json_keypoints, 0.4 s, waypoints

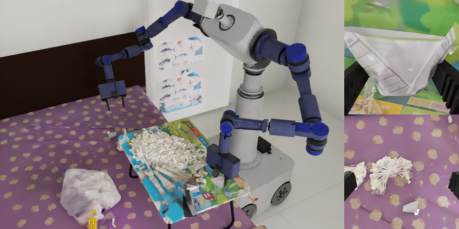R 533 -381 268, 12 53 -84, 97 -23 -1, 82. L 448 451 309, 1 0 -100, 15 -99 0, 49. Camera 1279 1296 1452, -46 -68 -56, -83 56 0
{"right": {"points": [518.9, -445.0, 368.7, 483.6, -369.6, 268.5, 582.5, -393.2, 267.4]}, "left": {"points": [446.9, 450.6, 429.0, 453.7, 416.5, 309.1, 443.0, 484.8, 309.0]}}

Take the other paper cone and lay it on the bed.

{"right": {"points": [518.9, -444.9, 368.7, 483.6, -369.4, 268.5, 582.5, -393.1, 267.4]}, "left": {"points": [447.9, 434.5, 459.6, 452.1, 420.8, 339.7, 447.7, 447.7, 339.6]}}
